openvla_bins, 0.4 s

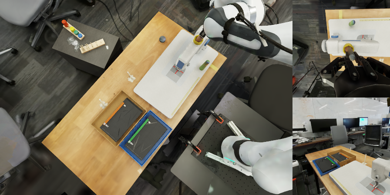R 291 -322 785, 0 10 100, -62 78 -8, 25. Camera 1007, 0 -19 -98

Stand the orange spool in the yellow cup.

128 127 128 125 129 128 0
